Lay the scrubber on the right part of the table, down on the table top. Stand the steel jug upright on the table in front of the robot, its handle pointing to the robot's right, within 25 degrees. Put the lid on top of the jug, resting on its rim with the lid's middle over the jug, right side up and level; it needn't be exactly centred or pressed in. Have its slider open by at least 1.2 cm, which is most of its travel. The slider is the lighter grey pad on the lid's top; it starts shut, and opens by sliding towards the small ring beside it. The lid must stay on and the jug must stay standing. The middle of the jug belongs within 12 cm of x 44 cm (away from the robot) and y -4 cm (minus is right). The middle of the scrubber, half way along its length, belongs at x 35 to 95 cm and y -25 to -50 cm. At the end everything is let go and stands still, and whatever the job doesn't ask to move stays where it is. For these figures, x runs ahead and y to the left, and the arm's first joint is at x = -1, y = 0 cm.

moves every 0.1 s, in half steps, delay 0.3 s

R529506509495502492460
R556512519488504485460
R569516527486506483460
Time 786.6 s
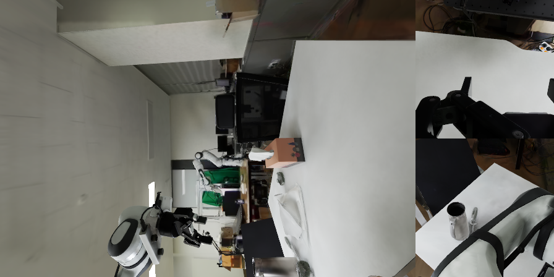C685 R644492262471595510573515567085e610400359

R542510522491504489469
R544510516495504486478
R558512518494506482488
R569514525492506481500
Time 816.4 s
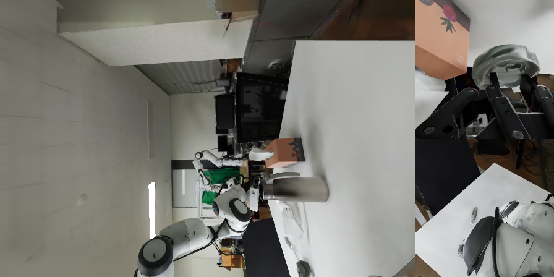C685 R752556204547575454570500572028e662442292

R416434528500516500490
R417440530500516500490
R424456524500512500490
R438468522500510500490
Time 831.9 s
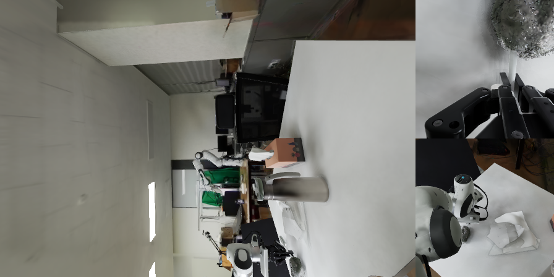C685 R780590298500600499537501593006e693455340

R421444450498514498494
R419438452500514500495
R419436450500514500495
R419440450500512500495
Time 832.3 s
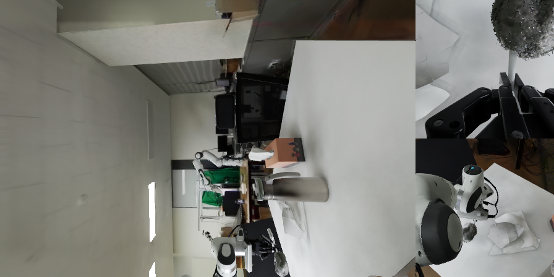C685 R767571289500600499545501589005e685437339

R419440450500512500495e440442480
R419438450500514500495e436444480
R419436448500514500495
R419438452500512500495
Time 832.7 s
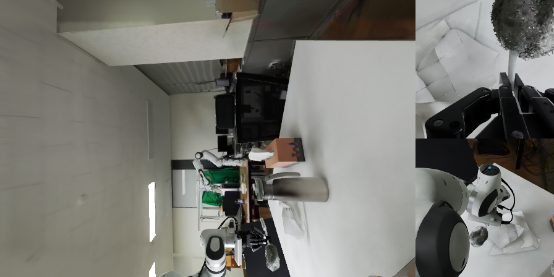C685 R750558277500600499555501584005e674424338

R421440451500514500495
R421440450500514502495
R421438450500514502495
R434450458500512500495
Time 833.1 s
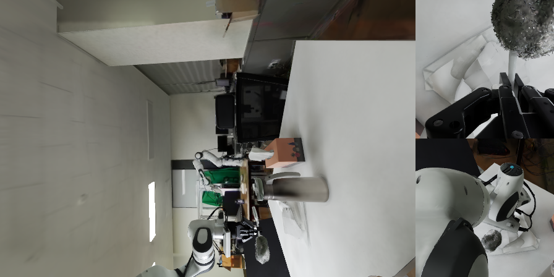C685 R733545266500600499564500577005e661414334

R443462467500508500495
R449470471500508500495
R468480481
R464478479500506500495
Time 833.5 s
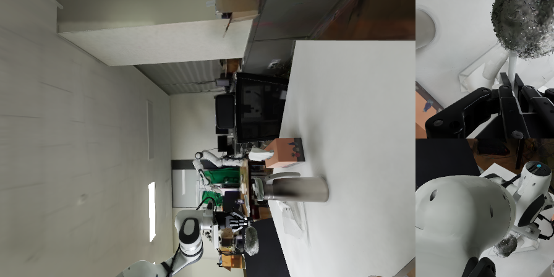C685 R718533255500600500571500570005e649408332

R455480472500508502495
R442472463500508500495
R460478478
R462486480500502500495
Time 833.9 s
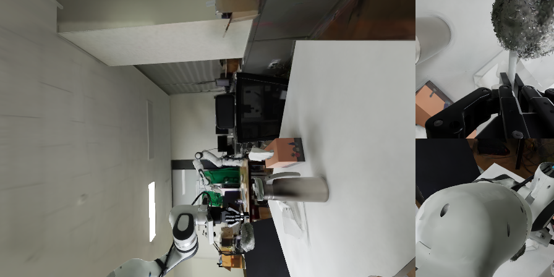C685 R710528250500600499575501566005e644406332

R455490472
R440484460
R459484476
R464490479
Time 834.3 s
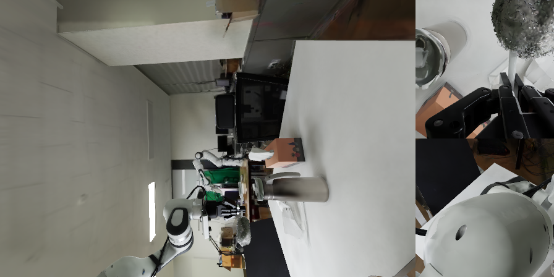C685 R700524243500600499577500563005e638404331

R455496472
R436492458
R457492472
R466496479
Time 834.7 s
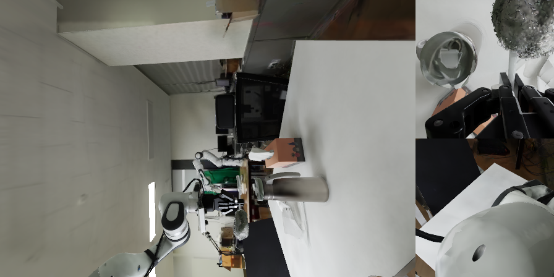C685 R691522237500600499577500563005e635403329

R457500472
R436500458
R459498472
R468502477
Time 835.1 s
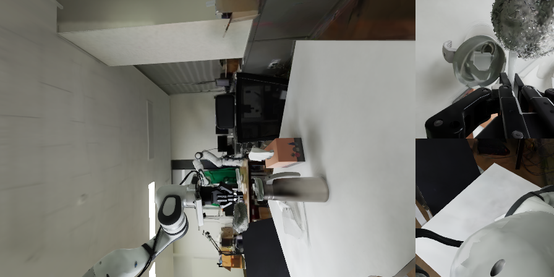C685 R679521229499600499577501563005e634404328

R459504470
R438504458
R459502474
R468510477e500506484
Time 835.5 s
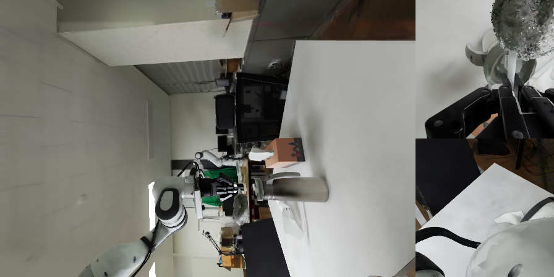C685 R669521222499600499577501563005e634404326

R459518472e508510477
R438522458
R463512473
R474520476
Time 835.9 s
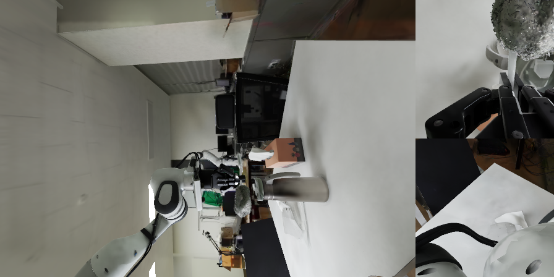C685 R660522217500600500577501563005e635405323

R465532473
R446542463
R467528475
R480530480
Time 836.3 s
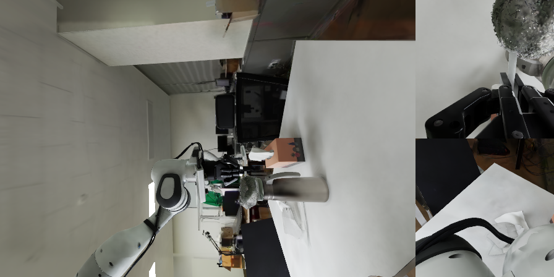C685 R651526211500600500577500563005e638408318

R476540478
R457558470
R474540478
R484536483
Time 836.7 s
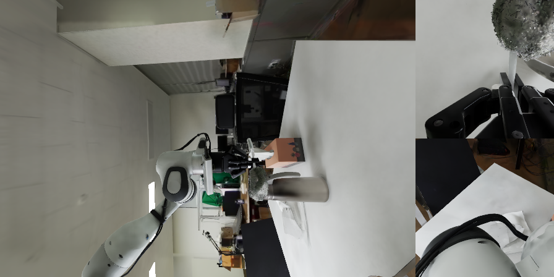C685 R643533206500600500577500563005e642412312

R480544482
R465564475
R478546480
R486538483
